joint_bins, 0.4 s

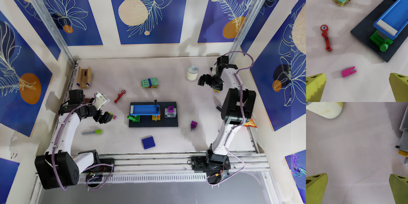R joints -9 111 90 -52 -11 7, 435 -346 94, 30 15 -94, -21 -95 -22, 81. L joints 7 63 46 -46 36 48, 261 240 147, 43 -53 -73, -75 -66 3, 85. Camera -169 -15 949, 51 1 -86, -2 -100 -2

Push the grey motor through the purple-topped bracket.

121 133 133 144 156 134 224 136 126 124 128 129 129 235
